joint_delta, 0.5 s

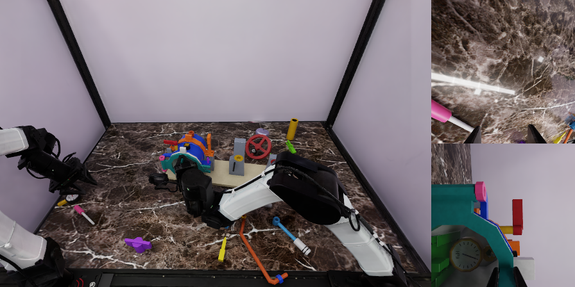R joints 74 135 82 54 50 -91, 321 106 148, 94 34 1, 0 -2 100, 13. L joints 21 86 57 -61 26 -10, 258 417 84, 15 -41 -90, 48 -77 43, 44. Camera -173 -25 634, 76 3 -65, 2 -100 -2

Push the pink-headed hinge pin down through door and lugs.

R500500500500500500487 L515544520462372352499
